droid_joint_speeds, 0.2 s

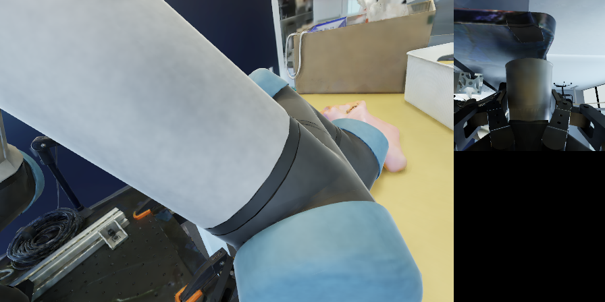R joints -219 -56 109 -93 -127 -27, 294 -256 53, -85 -9 -51, 11 -99 0, 53. Camera 303 -361 362, 39 78 -49, 81 -54 -23

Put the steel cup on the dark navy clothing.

[-0.09, -0.36, 0.10, -0.66, 0.77, -0.19, 0.85]
